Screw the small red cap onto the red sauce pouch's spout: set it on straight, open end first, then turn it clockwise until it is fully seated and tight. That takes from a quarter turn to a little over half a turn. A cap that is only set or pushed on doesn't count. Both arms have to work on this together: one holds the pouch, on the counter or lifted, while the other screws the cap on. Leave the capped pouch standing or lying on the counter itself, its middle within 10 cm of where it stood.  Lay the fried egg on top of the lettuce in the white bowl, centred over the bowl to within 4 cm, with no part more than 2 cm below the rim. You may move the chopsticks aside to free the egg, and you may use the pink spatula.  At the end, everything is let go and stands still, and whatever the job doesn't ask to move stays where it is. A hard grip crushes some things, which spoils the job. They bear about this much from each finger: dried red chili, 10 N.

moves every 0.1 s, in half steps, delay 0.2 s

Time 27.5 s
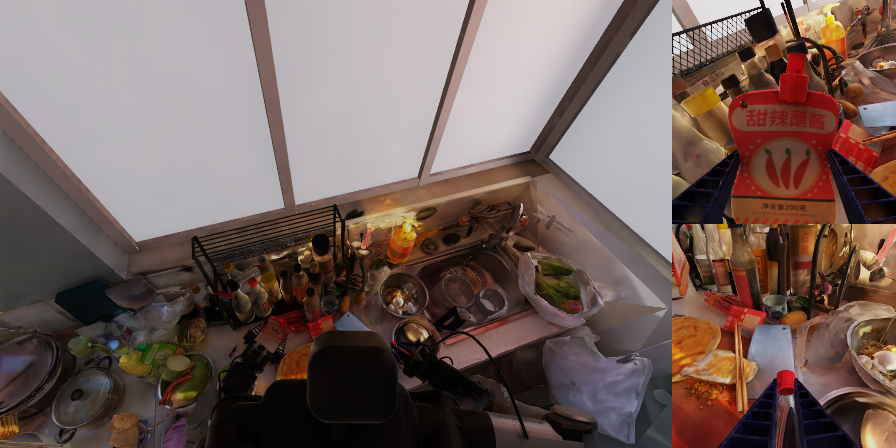C552 R555773336433535565570501571017e628691260 L454762346549511587581531450080e408726225

R496516540492508504490e497530516
R494518548492508506490e497534520
R485516549492506508490e495538526
R477516551488506507490e494538532
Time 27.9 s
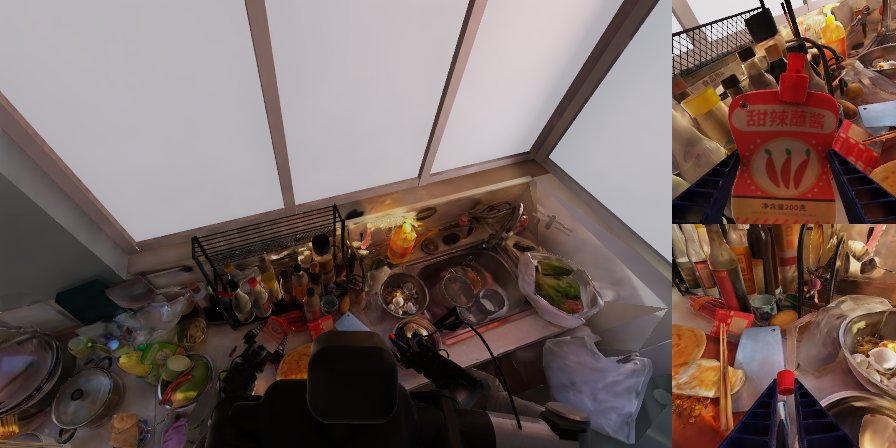C552 R554776343436537567574506567017e628696262 L454762346549511587581531450080e408726225

R467514552488504507490e492540540
R453512552488502509490e488540547
R443512551483500511490e485540555
R432506547481494511490e481536563
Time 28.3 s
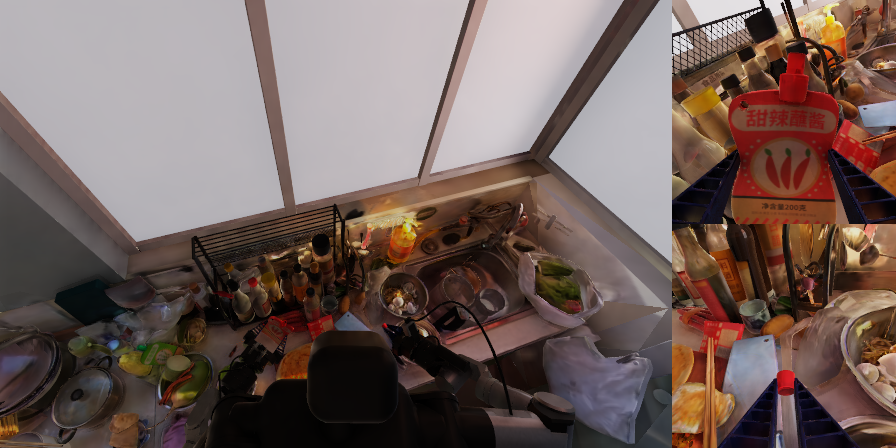C552 R549779354436539567576516563017e626704269 L454762346549511587581531450080e408726225

R420500544481490511490e476532571
R410496537482488509490e472528575
R400490527482484507490e466524576
R393482519480480505490e462512584
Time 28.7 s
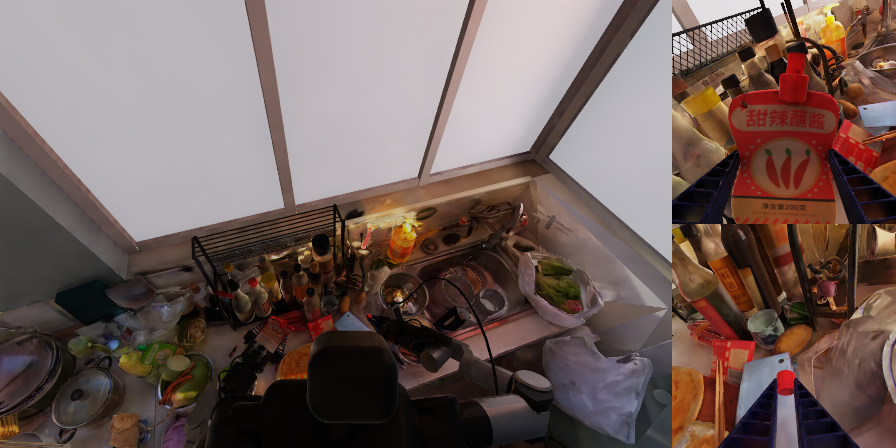C552 R534780363430542558571531563017e622710283 L454762346549511587581531450080e408726225

R389478508480476503490e455500590
R390472496482472501490e451490592
R395470485482470497490e445478591
R399466475482468491490e439466589
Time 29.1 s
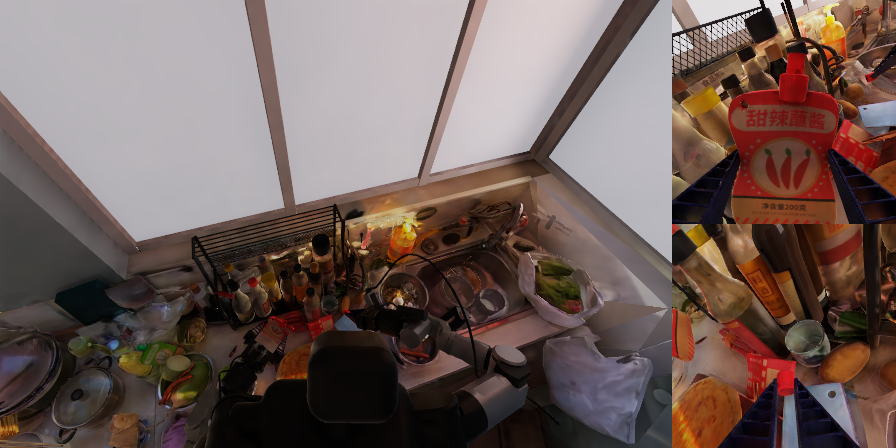C552 R512776365421547540560544567017e614712300 L454762346549511587581531450080e408726225

R408466467483468487490e436456585
R418464460485468485490e432446579
R432464454487468481490e428438570
R446464453489468477490e427430560
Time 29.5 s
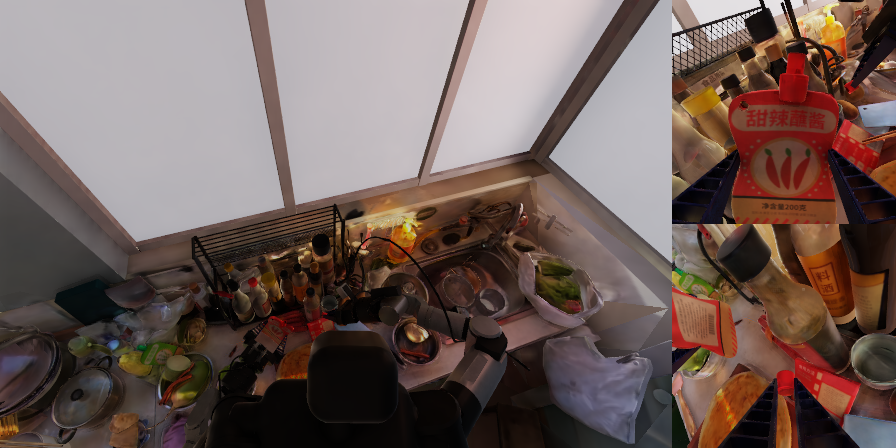C552 R491769358418555515547550573017e602705317 L454762346549511587581531450080e408726225

R458466454491470474490e423424552
R470468454493472472490e424420540
R482466457495474472490e424418530
R494466464498476470490e427418518
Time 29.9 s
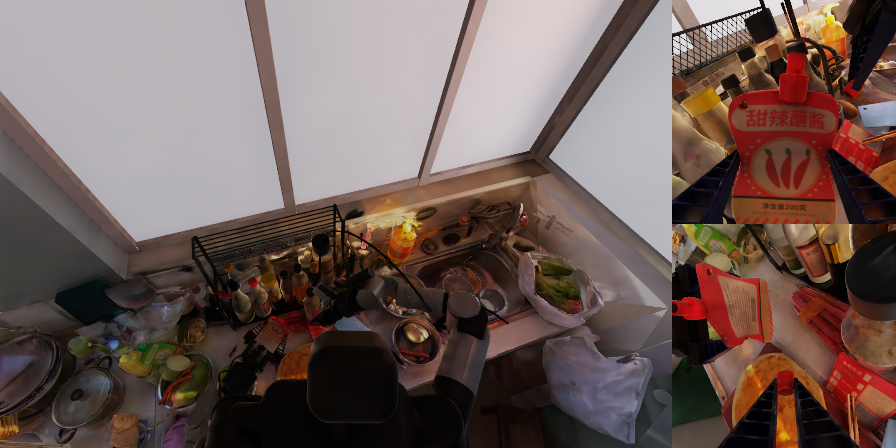C552 R481762348428569492538550578017e587691329 L454762346549511587581531450080e408726225

R500466468500480470490e429418508
R505466472500484470490e432422500
R511468477502486470490e436426493
R513466483503488472490e441430487
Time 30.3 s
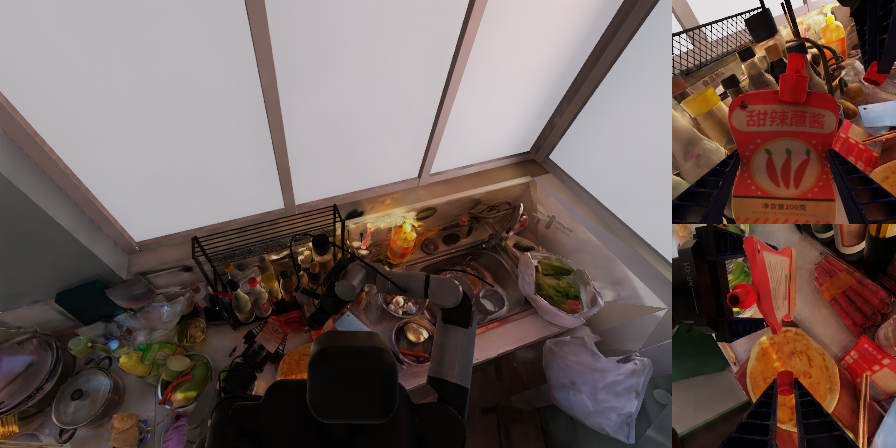C552 R479755339446581479535545582017e572675333 L454762346549511587581531450080e408726225

R515466485503490474490e447436481
R515468489505494476490e453442480
R514470491505496480490e459450478
R512472491505496482490e465458478
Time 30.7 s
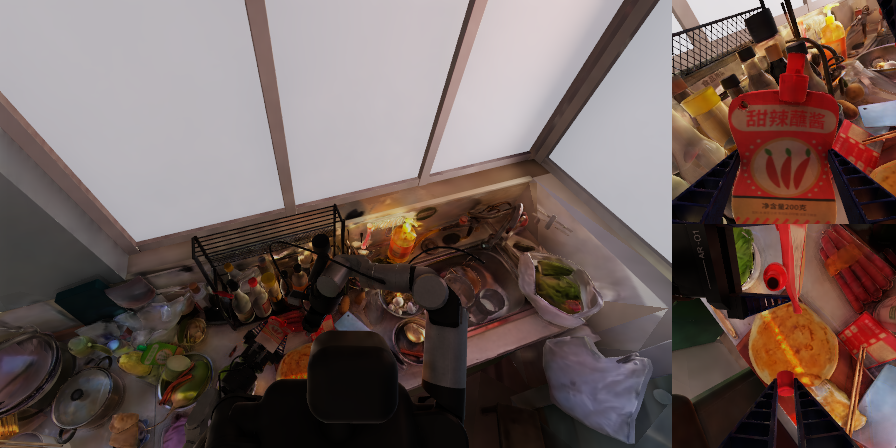C552 R482748335464590476536537586017e561661330 L454762346549511587581531450080e408726225

R512478495505496484490e469466480
R508482496503498488490e475474483
R506486498502500492490e483482487
R504492500e490490491
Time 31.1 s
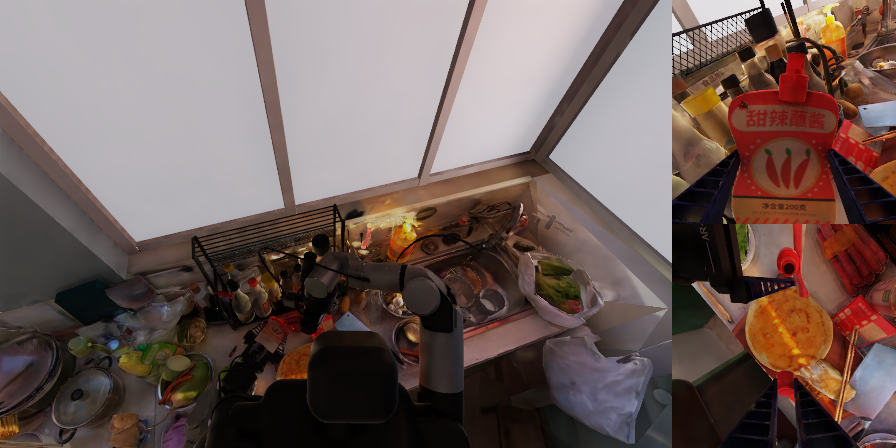C552 R484743333476595478538530587017e554653326 L454762346549511587581531450080e408726225

Re496496498
hold
hold
hold
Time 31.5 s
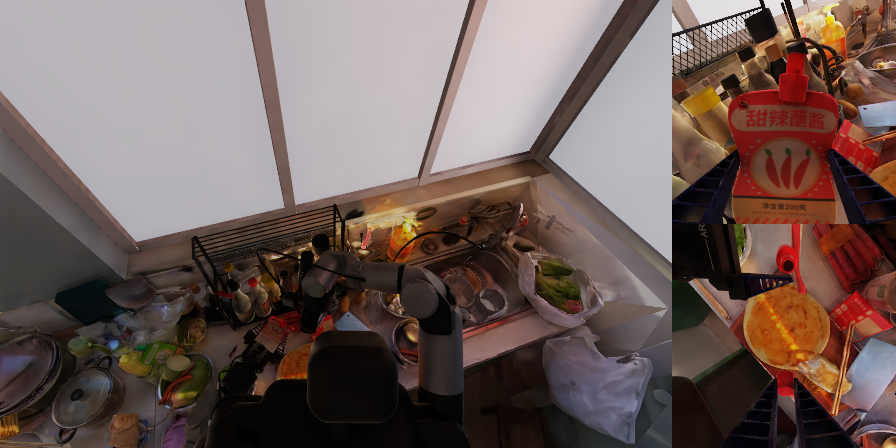C552 R485741333478595479539528588017e552651324 L454762346549511587581531450080e408726225

hold
R492500502
R484500507
R467498518
R455498524e465544518
R447496527e459554520
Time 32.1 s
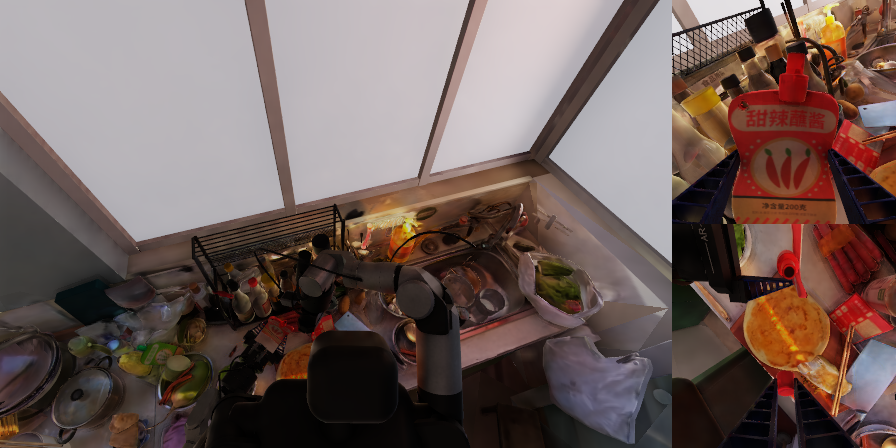C552 R483742334479595479539528588017e550652325 L454762346549511587581531450080e408726225

R445496523
R463496518
R473496517
R473496515e474534507
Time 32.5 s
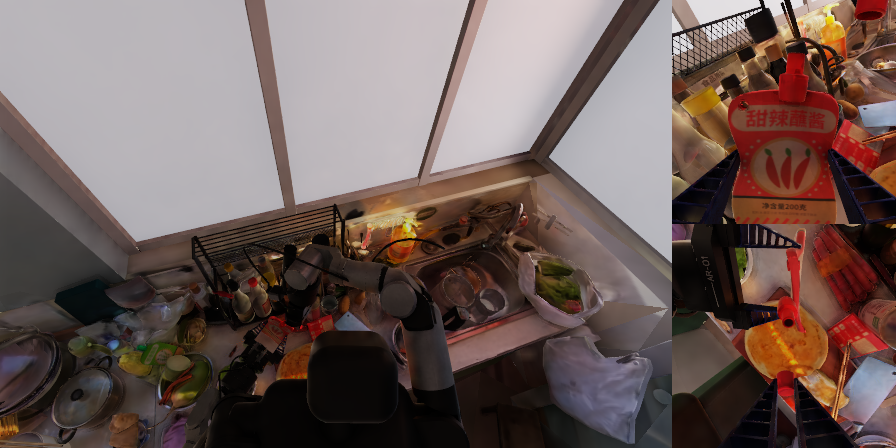C552 R474741338479595479538528588017e542660327 L454762346549511587581531450080e408726225

R473496513e476538507
R482496505
R486496505
R486496507
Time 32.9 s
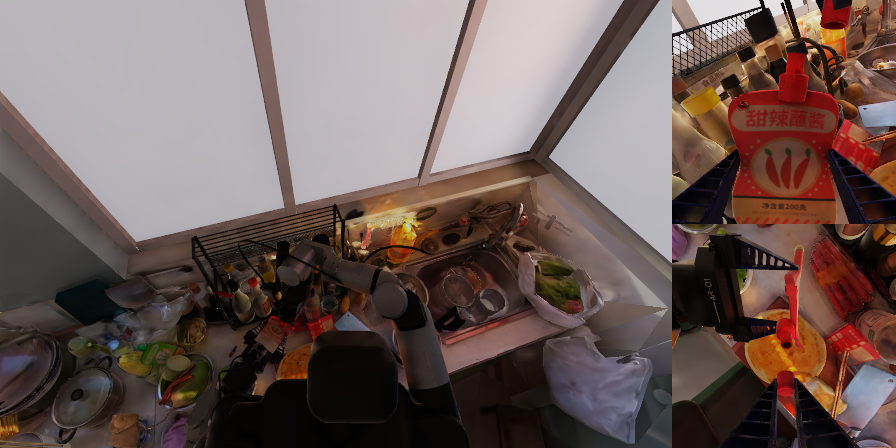C552 R469741340479595479539528588017e537665328 L454762346549511587581531450080e408726225

R486496507e482522501
R488496507e486524501
R486498503
R488498505
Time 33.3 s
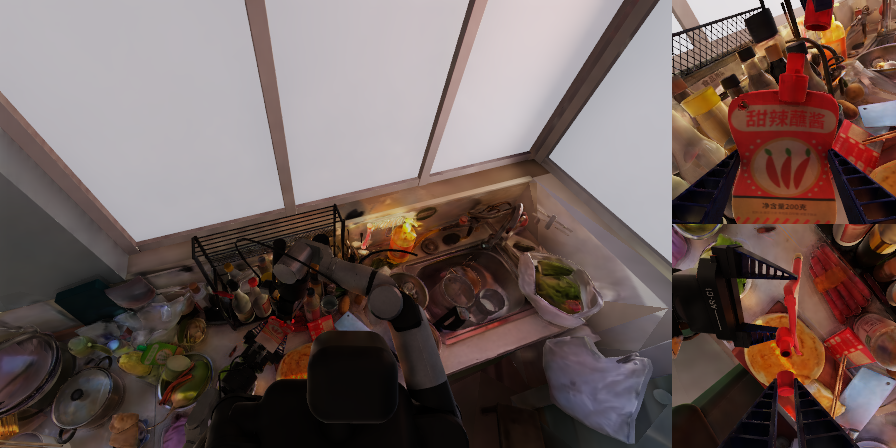C552 R467740342479596479539528588017e534667327 L454762346549511587581531450080e408726225

R490496507
R492496506
R496498504
Re496510502
